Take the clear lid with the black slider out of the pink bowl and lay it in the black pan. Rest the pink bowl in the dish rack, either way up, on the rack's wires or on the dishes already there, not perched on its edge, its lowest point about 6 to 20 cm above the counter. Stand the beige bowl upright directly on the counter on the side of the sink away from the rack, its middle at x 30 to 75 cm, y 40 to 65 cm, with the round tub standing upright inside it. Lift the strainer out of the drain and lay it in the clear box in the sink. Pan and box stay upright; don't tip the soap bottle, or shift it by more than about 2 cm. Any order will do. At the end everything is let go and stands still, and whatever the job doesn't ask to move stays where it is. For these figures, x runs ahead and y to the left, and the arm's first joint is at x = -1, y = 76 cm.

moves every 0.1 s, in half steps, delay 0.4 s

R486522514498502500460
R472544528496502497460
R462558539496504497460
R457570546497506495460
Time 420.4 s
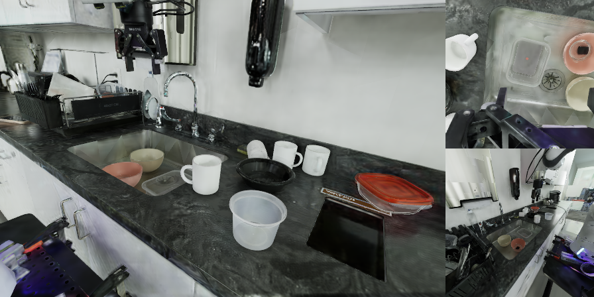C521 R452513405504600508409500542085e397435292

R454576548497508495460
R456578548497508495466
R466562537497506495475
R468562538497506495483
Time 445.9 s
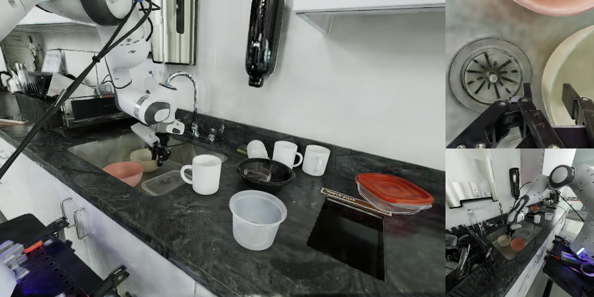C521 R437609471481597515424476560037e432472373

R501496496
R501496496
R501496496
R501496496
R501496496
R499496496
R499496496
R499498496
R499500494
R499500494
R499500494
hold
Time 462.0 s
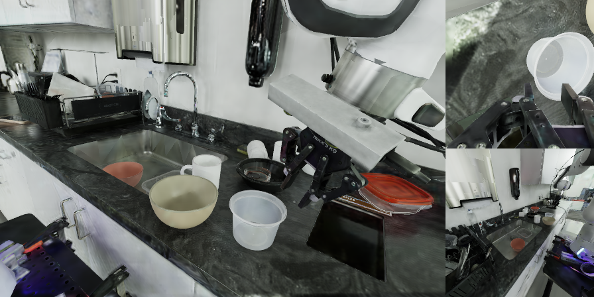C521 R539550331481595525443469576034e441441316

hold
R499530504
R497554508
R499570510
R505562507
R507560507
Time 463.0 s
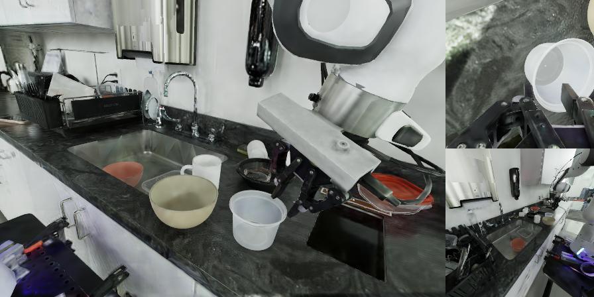C521 R536558332479595525444468576034e442442317

R511538506
R512536504
R512534504
R512534504
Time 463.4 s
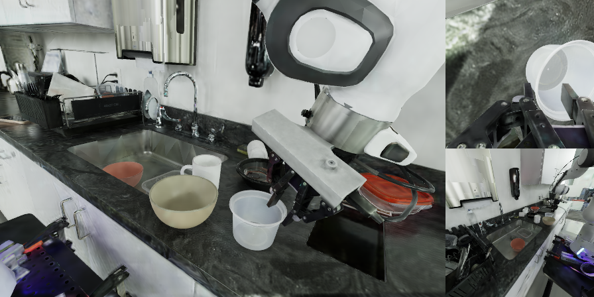C521 R535563334479595525444467576034e443443318

R514528504
R514522502
R516518502
R516516500
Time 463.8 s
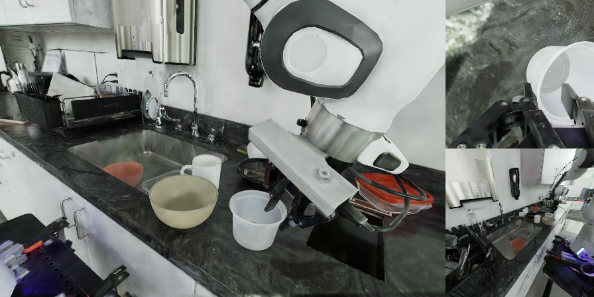C521 R534566334479595525444467576034e444443319

R516516500
R516516500
R512514500
R510510501
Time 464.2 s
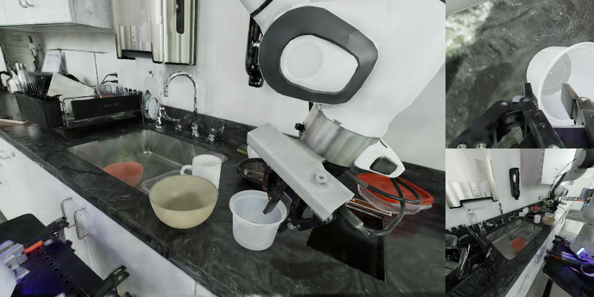C521 R534567335479595525444467576034e445443319

R506504501
R506500501
R504496499
R504496499
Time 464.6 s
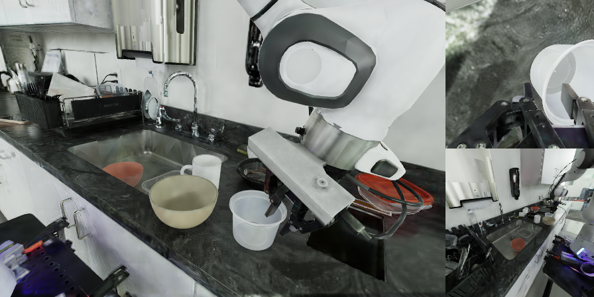C521 R535569334481595525443469576034e445444319

R502496498
hold
hold
hold
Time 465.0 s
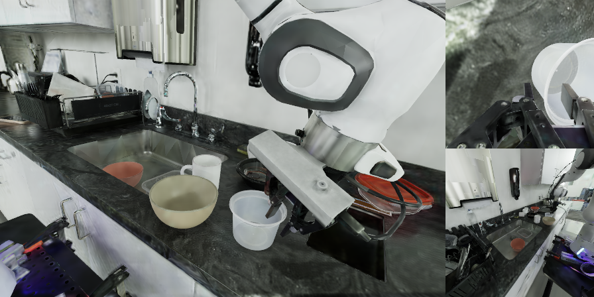C521 R536569335481595524443469576034e446444320

hold
hold
R498500500500500500466
R498500500500500500466
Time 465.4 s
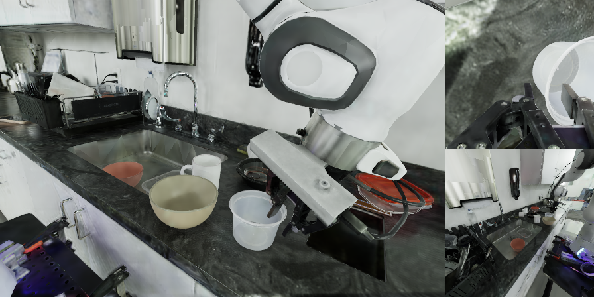C521 R536569335482595524443469576034e446444320

R498500500500500500469
R498500500500500500478
R498500500500500500486
R498500500500500500494
R498500500500500500495
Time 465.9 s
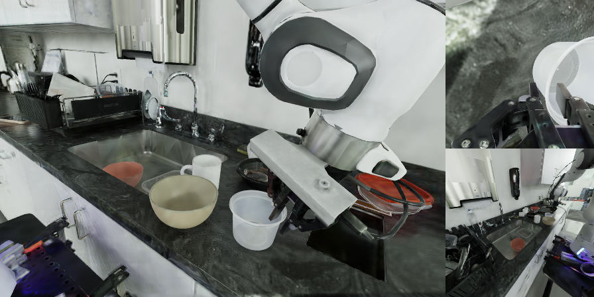C521 R536569335482595524443469576014e446444320

R498470500500500500495
R498440500
R486398502
R471364504
R442350508
R419350512
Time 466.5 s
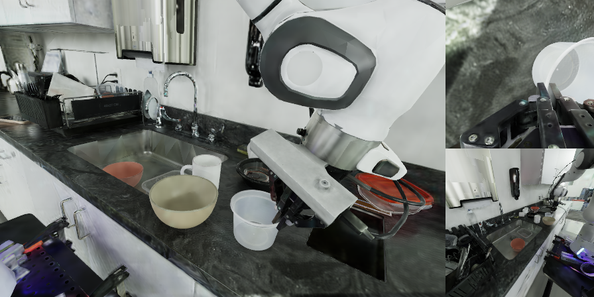C521 R537567335482595525443469576006e444443319

R403380514
R391412514
R387436513496504501495
R385464515496504501495
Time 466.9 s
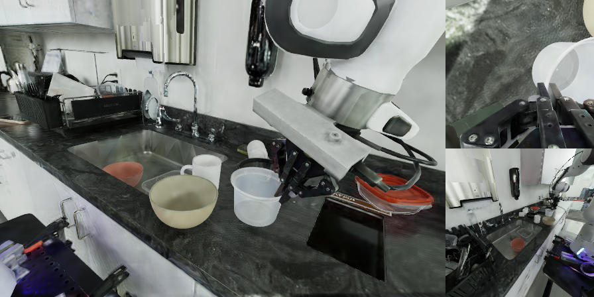C521 R534549337481595526441468575006e436439315

R382480517496504501495
R382490517496504499495
R388512516494504497495
R397528515495506495495
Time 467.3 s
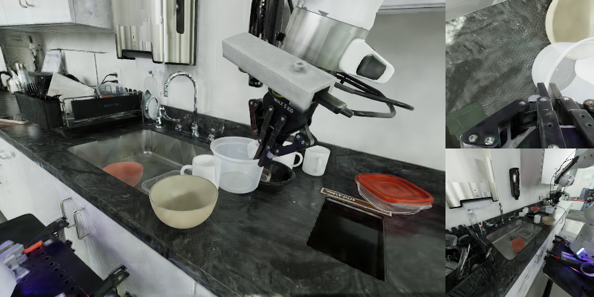C521 R521538340481595526442468574006e422435309

R405542514495506493495
R430564510495506493495
R453578503493504493495
R472584500493504493495
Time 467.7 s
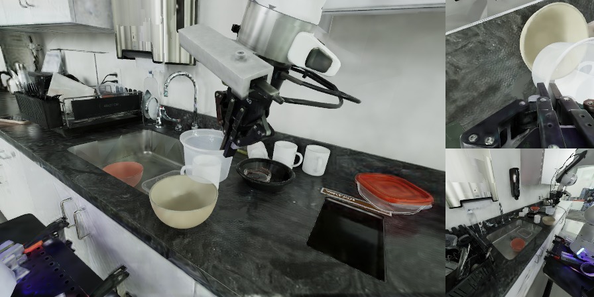C521 R506539343478594527442466574006e412433303

R486566500495504495495
R494558499497504495495
R502550500497504495495
R506548503
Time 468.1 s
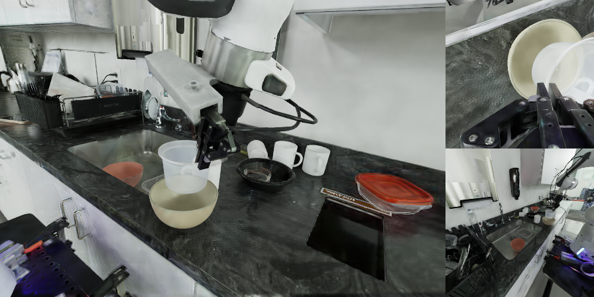C521 R497549344479594526442467575006e407433301

R506544503
R506538503
R506532501
R506526501
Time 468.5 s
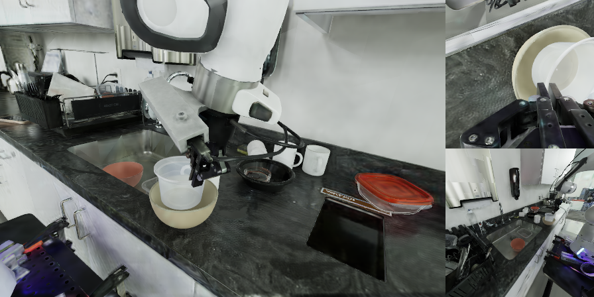C521 R496557344480595525444468576005e409433302

R506524501
R506524501
R506524501
R506518501
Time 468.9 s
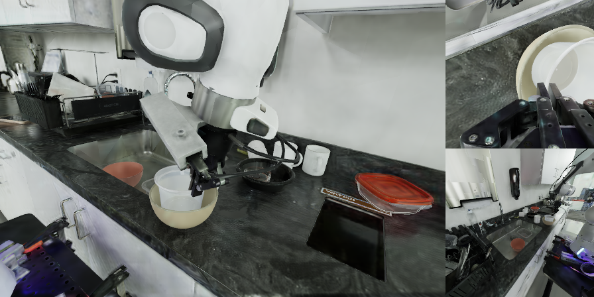C521 R496561344479595524444468576005e412433304

R506512501
R506506501
R504504501
R502504500
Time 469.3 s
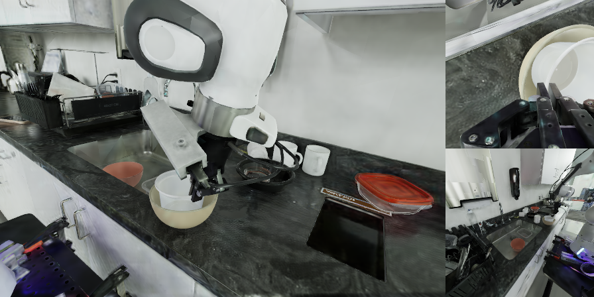C521 R496564344480595524444468576005e414433305

hold
hold
hold
hold
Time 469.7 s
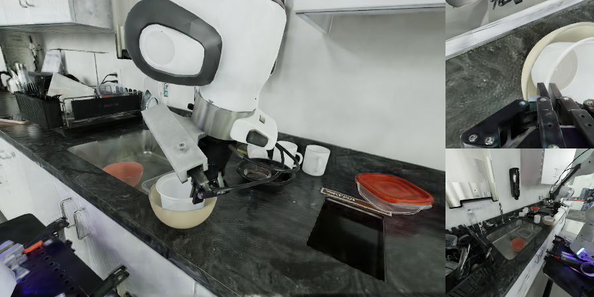C521 R496565344481595524443469576005e415433306

hold
R498498500500500500514
R498498500500500500513
R498498500500500500513
hold
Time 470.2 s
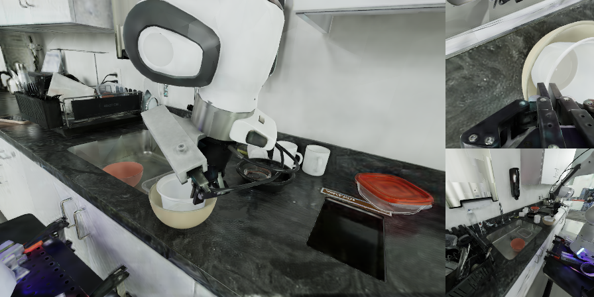C521 R497565345481595524443469577005e415433306

R507456493500498498500
R514418486500496498500
R508382511499488496500
R496360538496484497500
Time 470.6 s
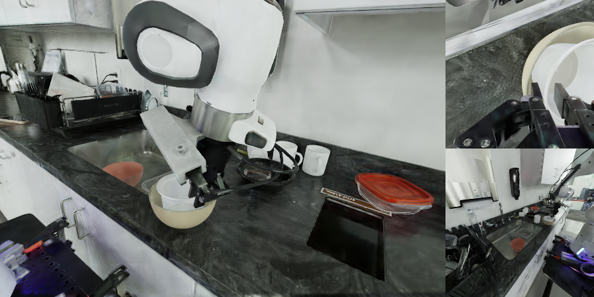C521 R496566344481595524443469577019e414433305

R481384562492484497512
R470416578490486497512
R464446582490488499510
R471470558490492502500
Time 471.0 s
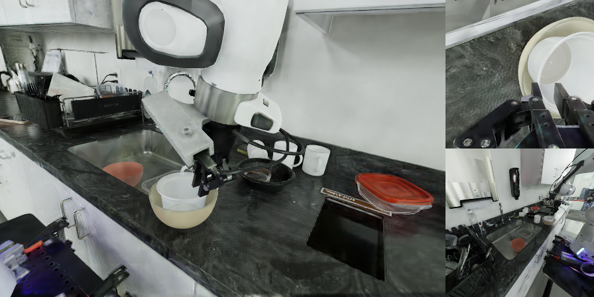C521 R498554347483595525438470573019e409433303

R471484556490494502500
R472492563488492502500
R469496574488492500500
R476498565490494501500
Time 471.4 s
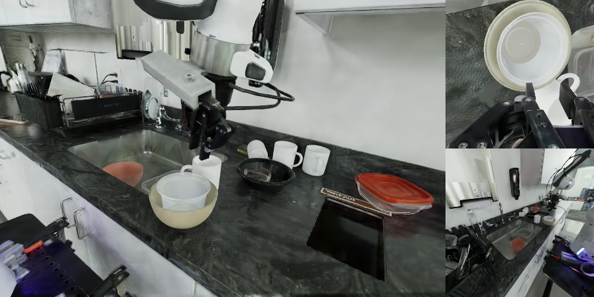C521 R494544360485596523431473567031e403433300

R480506568490494499500
R483516572490494497500
R480522582490492497500
R485520571492494499500
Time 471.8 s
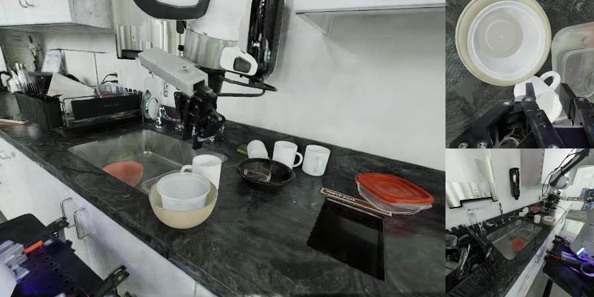C521 R488543369484597520427475563031e403433301

R483524574492494499500
R484528579492496499500
R479532588494494497500
R483528576494496499500
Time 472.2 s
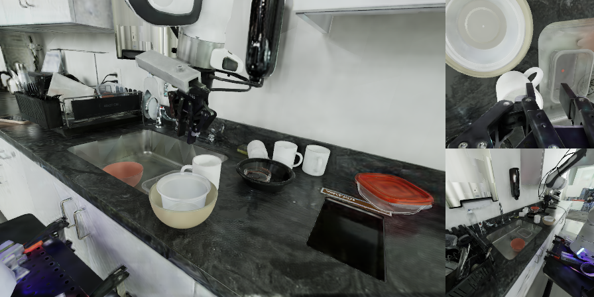C521 R484545379485597517422478559031e405433304

R482532578494496499500
R482536580494496499500
R477540588494494499500
R481536576494496499500
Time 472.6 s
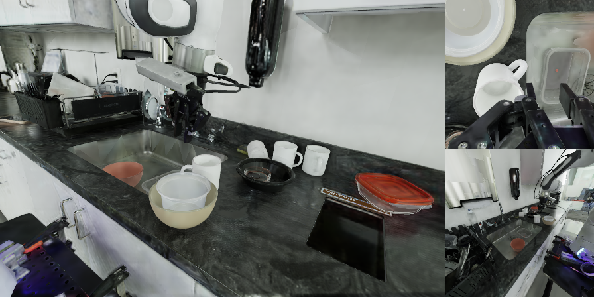C521 R480549389487598515418481554031e408433308

R480540578494496499500
R480544580494494499500
R477548588494492497500
R481542574494494499500
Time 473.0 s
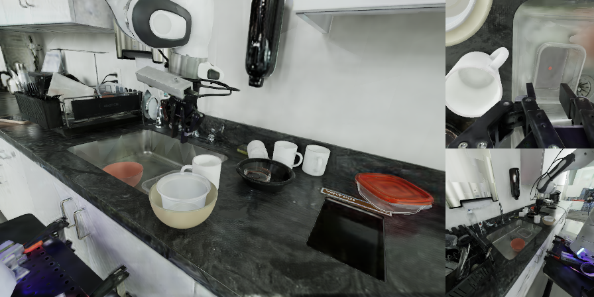C521 R476554399488598513415483550031e411433314

R481546574492494499500
R483548576492494497500
R480552582493492495500
R483546570492494497500
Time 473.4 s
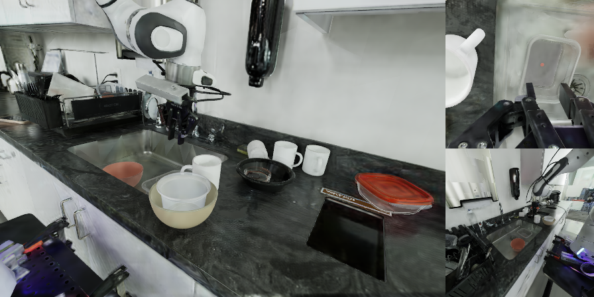C521 R471559409489599512412485545031e415435321

R483550572492494497500
R483554574493494495500
R480560582493492495500
R483552570493494495500
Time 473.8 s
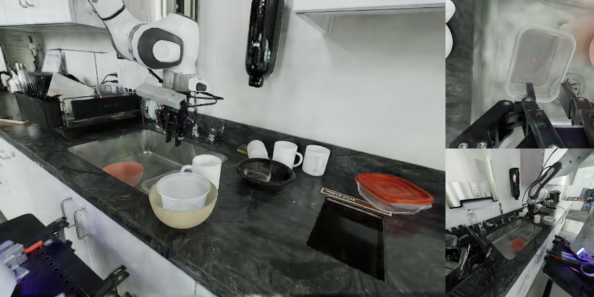C521 R467565419490599510409487540031e419437329

R481556572492494497500
R483558574493494495500
R480564580493492495500
R483556570493494495500
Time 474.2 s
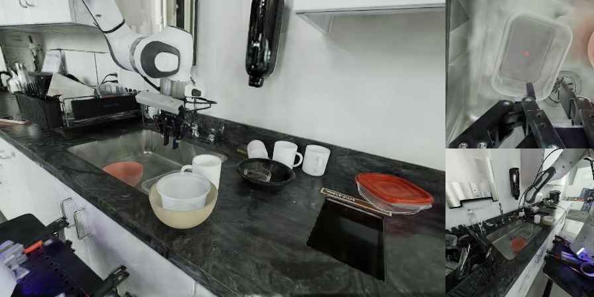C521 R463571428492599508407490535031e422440337

R481560572495494495500
R481562574495494495500
R478568580495492495500
R482560566494494497500
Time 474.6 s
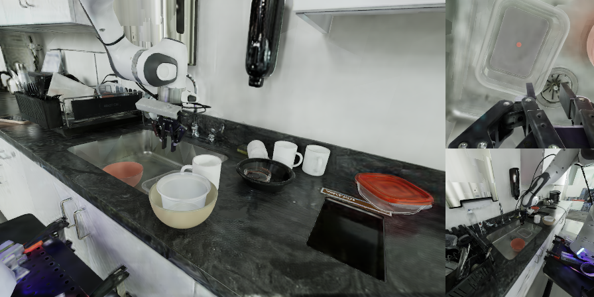C521 R459578436494600506405492530031e424444345

R482564568493494495500
R483568570493494495500
R481572574493494493500
R484564564495496495500
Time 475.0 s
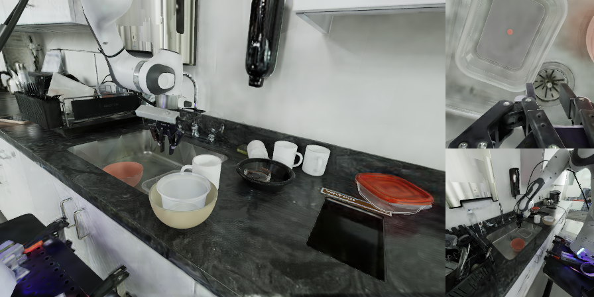C521 R455585445495600504403494524031e426450353

R489564557495496495500
R497558548495498495500
R500552542495498495500
R501548536495500495500
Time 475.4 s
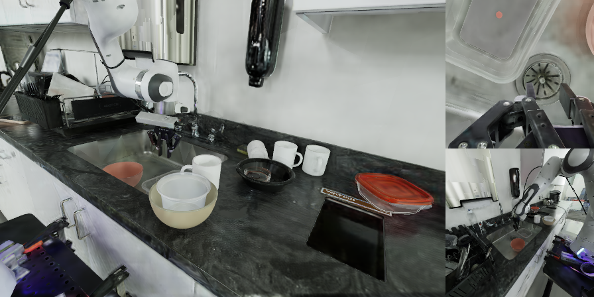C521 R451593454497600503402496518031e427456361

R501542533497502495500
R504536527497502495500
R505532523497502495500
R505530521497502495500
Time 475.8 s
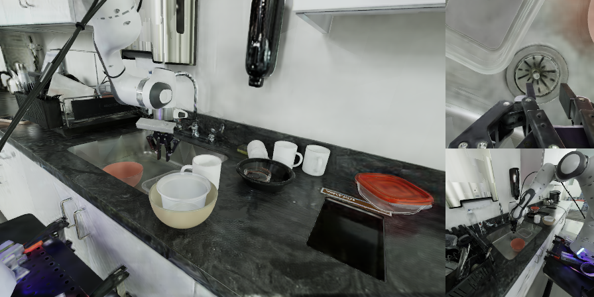C521 R448599459497600502401497515031e427462367

R505530519497502495500
R503530519495502495500
R506526515495504495500
R506522513497504495500
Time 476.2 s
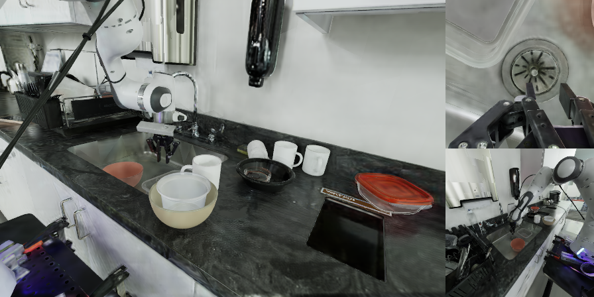C521 R448602462498600502401498513031e427465370

R507518507497506495500
R509514505497506495500
R509512505497506495500
R507512505496504497500
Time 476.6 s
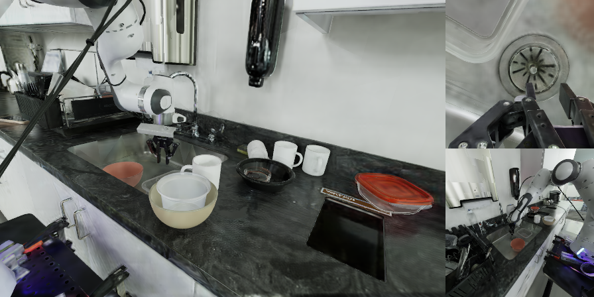C521 R447604463498600502401498512031e427467371

R506512503
R504510501
R502506498
hold
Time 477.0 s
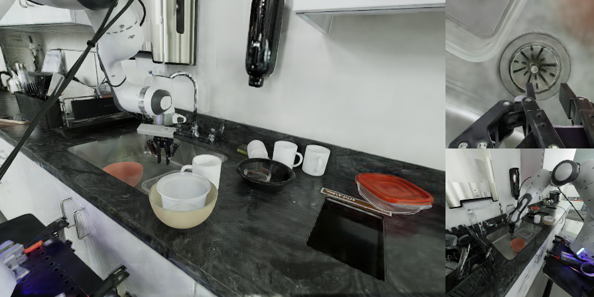C521 R448605464499600501401499513031e427468372

R499496496
R499494496
R499496496
R499496496
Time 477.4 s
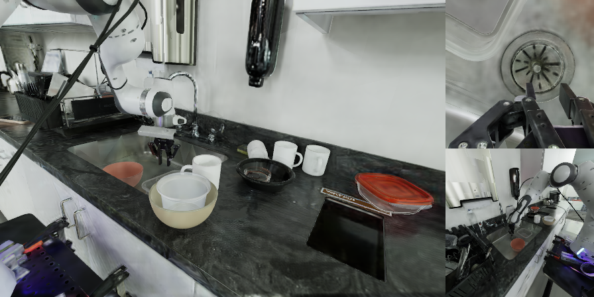C521 R448607464500600501401500514031e428470373

R499496496
R498496498
R498496498
R498496498
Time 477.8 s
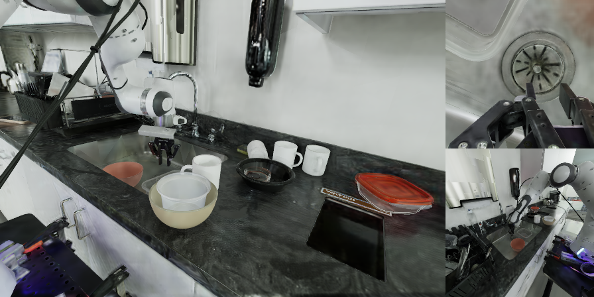C521 R448606464500600500401500514031e428470373

R498496498
R498496498
R498496498
R498496498
R498498498
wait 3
R499530496
R501558496
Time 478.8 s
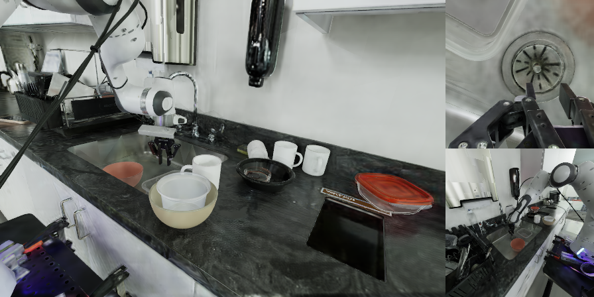C521 R448606464500600500401500514031e428470373

R502578500
R505574507
R508574515
R511568522505500497500
R513560524507500497500
R514556526507500497500
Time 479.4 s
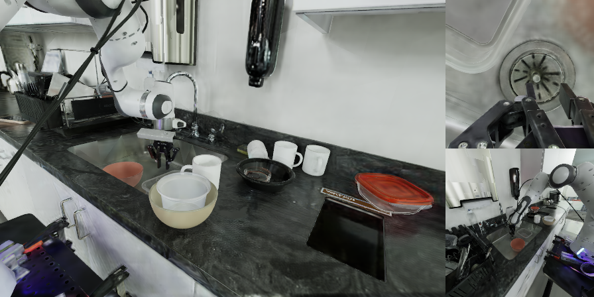C521 R447612461499600497401499514031e428472374

R514550526507500497500
R514544526507500497500
R515540524507500497500
R513540524507500495500
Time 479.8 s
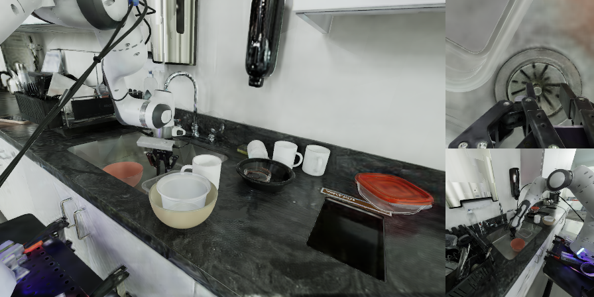C521 R447619461498600497401499514031e429476376

R513540522505500495500
R513538522505500497500
R513532524505500497500
R513526524507500497500
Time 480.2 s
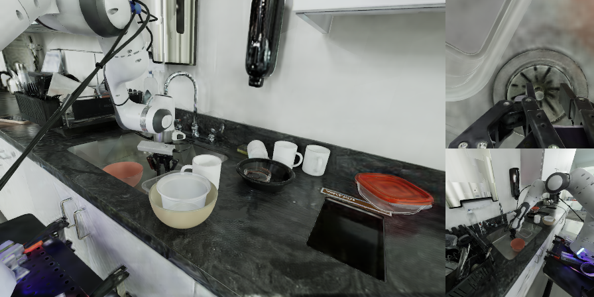C521 R447622461498600497401499514031e430479378

R513522524507500495500
R511520522507500495500
R511518520505500497500
R511518520505500497500
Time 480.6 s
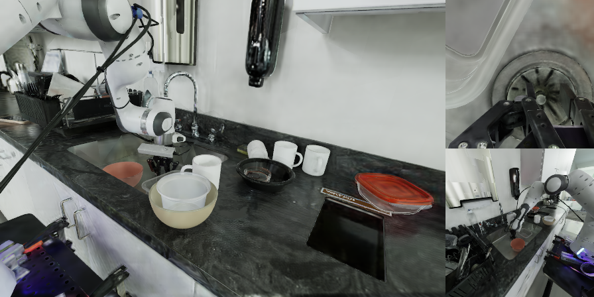C521 R447625461498600497401499514031e430480378

R510518518
R506514513
R503510509
R501502504
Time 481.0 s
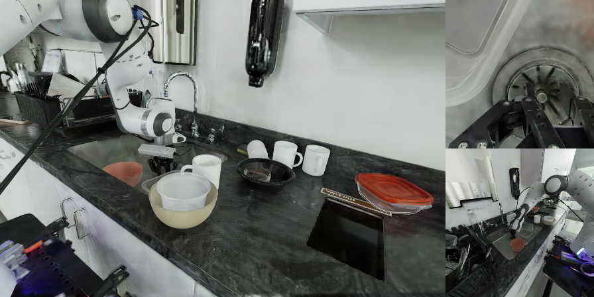C521 R448625462499600498401499514031e430481379

hold
hold
R499502496
R499502496
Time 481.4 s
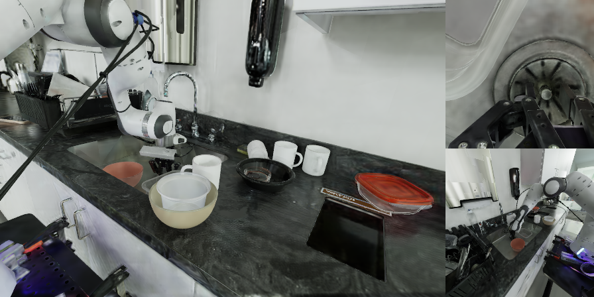C521 R448627464500600500401500514031e430483380

R499502496
R499502496
R499502496
R499502496
R499502496
R499502496
R499502496
R499502496
R499502496
R499502496
R499502496
R499502496500500500470
R499500496500500500470
R499502496500500500472
R492502497500500502481
R495502495500500502489
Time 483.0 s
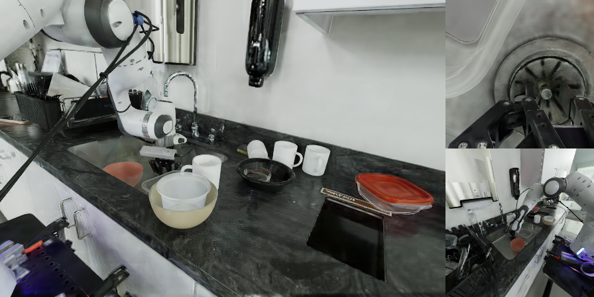C521 R449627464500600500401500514028e430483380

R495502495500500502490
R495502495500500502490
R495502495
R495502495
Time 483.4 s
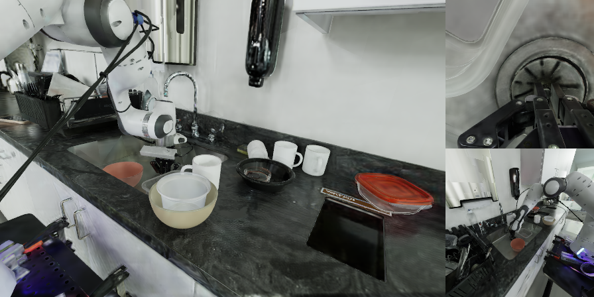C521 R449627464500600500401500514011e429483380

R495502495
R495488495
R495474495
R495446495
R495418495
R478378485
R460344472
R460364470
R458358443
R459358421
R482366392
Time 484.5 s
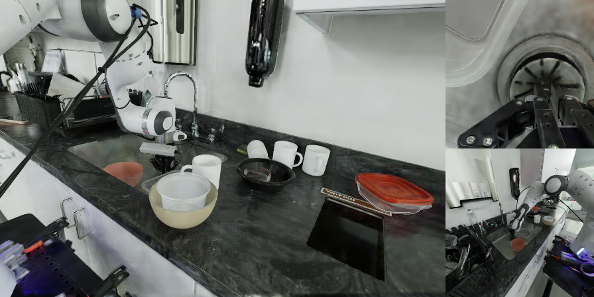C521 R448619465501600501401500514011e428478377

R488392407
R508396392
R528424397
R543442399
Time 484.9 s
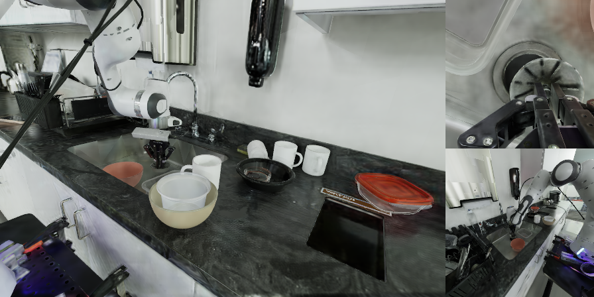C521 R444604459501600501401501513011e426465369

R553456405
R541464431
R541482445504496503490
R544498452506496503490
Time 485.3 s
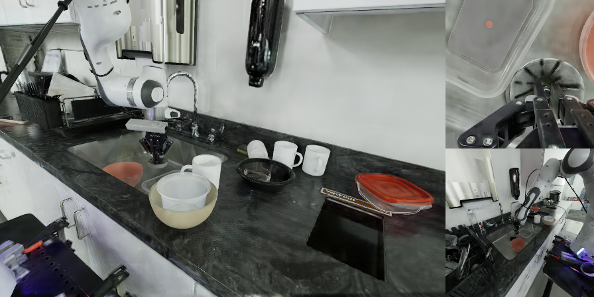C521 R447595445501600499401502516011e425455360

R553510453506496503490
R544506464506494503490
R534526479506494503490
R521546493506494503490
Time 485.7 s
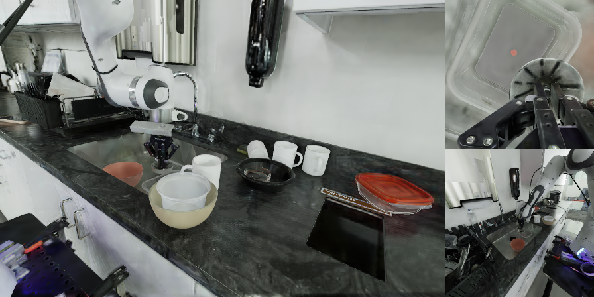C521 R455596435501600497401501516011e427451355

R514564500506496503490
R511556506506496503490
R511550510504496501490
R512540516504494501490
